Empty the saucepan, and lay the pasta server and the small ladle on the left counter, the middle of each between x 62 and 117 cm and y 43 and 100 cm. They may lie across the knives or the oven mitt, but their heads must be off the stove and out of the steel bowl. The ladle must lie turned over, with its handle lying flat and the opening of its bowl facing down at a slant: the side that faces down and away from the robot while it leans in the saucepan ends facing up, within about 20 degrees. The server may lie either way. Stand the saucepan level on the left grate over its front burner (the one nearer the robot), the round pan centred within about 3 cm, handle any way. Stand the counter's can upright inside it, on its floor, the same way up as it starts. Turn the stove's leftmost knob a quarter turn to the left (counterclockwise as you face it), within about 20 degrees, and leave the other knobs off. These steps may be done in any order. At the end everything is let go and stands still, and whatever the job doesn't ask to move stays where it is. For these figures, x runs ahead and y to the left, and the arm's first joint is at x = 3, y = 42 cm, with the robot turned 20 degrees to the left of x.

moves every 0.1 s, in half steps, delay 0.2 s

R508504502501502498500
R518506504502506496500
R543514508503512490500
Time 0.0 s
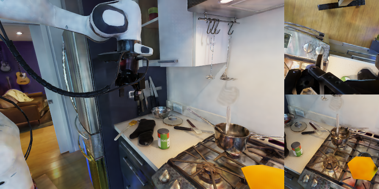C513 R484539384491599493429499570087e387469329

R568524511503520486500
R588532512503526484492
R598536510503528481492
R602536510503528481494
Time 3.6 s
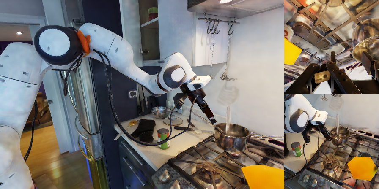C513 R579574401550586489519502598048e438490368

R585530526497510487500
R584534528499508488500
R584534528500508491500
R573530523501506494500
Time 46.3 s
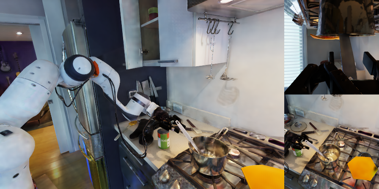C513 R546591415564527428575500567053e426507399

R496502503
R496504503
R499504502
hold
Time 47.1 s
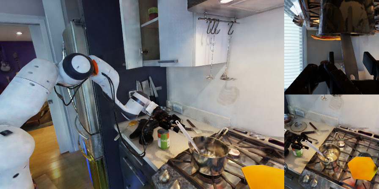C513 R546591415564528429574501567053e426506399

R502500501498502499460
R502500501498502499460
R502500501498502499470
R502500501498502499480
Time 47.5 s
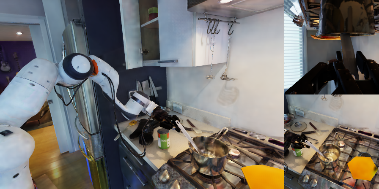C513 R546591415564528429574500567025e426506399

R502500501498502499490
R502500501498502499490
R502500501500500500490
hold
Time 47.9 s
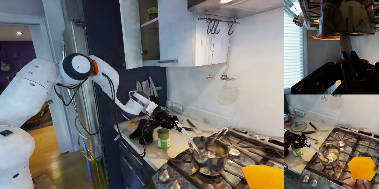C513 R546591415564528428575500567010e426506399

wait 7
R500486500502500501490
R500474500504502500490
R500440500513502502490
R496408498518504504490
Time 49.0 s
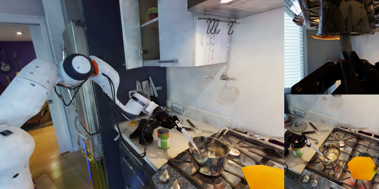C513 R546590416564528428575500567010e426506398

R494370495523506507490
R488346492528506511490
R483338489531506513490
R478340489531506513490
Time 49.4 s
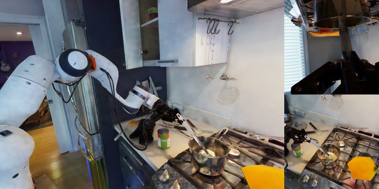C513 R548578417563532430576493565010e425501394

R465366494535506515490
R453392499538506514490
R437430509544506515490
R424456514548506517490
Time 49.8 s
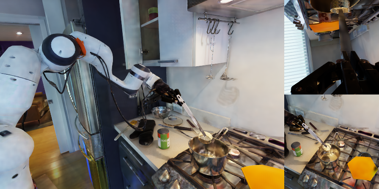C513 R547554417560546435578484561010e421489384

R412474519549506518490
R406484518554508518490
R404492518556508517490
R404496518558508513490
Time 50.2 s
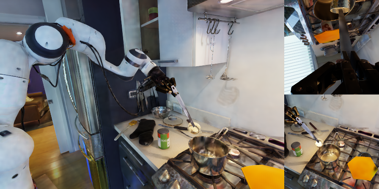C513 R539545420554563445582476553010e417482376

R410508520561508512490
R412520521561508512490
R418538522561510512490
R421548521561510512490
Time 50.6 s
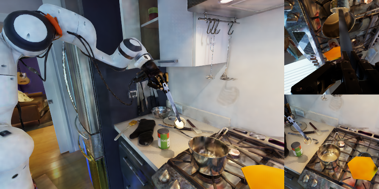C513 R528542425548579461585468541010e412476366

R422556522561510512490
R422558522563510513490
R422558522563510513490
R421556519563512513490
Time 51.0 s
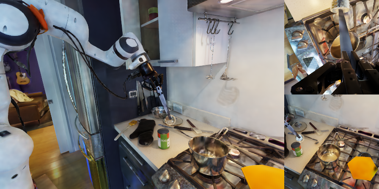C513 R520546429543589483589463527010e408472357

R421556519563512513490
R422554517563512513490
R429560517563512513490
R436566513562514515490
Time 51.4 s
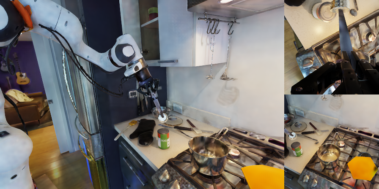C513 R513553435538592507591461513010e404470348

R451578509562514515490
R462588508560512514490
R471584508555508511490
R479572501541508507490
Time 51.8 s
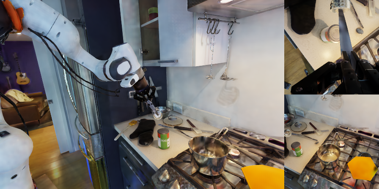C513 R507562439534589532594466496010e403469344

R489562499531506504490
R492558498527508504490
R496542496517506502490
R499544493515506501490
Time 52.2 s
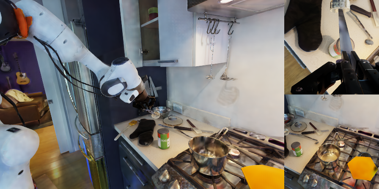C513 R505572441530581551595473486010e405470345

R503544499520508501490
R507554499523508503490
R512554504526508502490
R512542504517506502490
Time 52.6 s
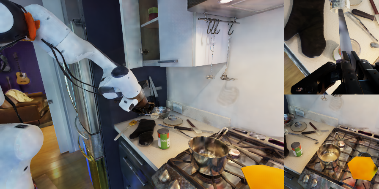C513 R504578441530576558595477481010e407470350

R517554506526508502490
R515570510535510506490
R514562503530508503490
R524572492528510503490
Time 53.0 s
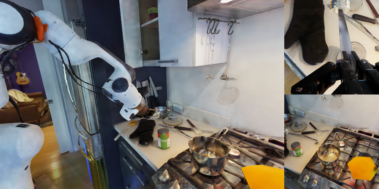C513 R503584443530568567595482476010e407472357

R522570491527510504490
R517568493529512505490
R512556486518510504490
R506552483516510503490
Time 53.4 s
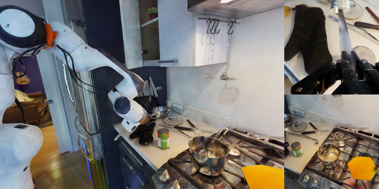C513 R505592446530556577595489471010e409475367

R501544485515508505490
R498540486515508505490
R498540481513508504490
R498536481513508504490
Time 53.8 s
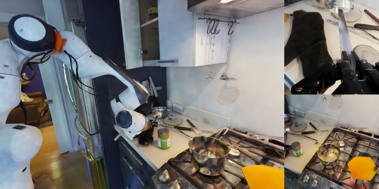C513 R507598447531549582595493468010e410479375

R498532481512506504490
R498530481509506504490
R499528479509508504490
R498526481509508504490
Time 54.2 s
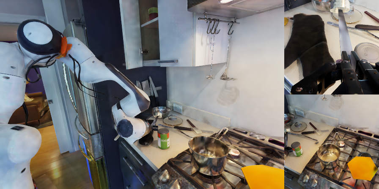C513 R507602448531544584594497467010e412482380

R496520480507508504490
R497516479504506502490
R495510478502506501490
R495506478502506501490
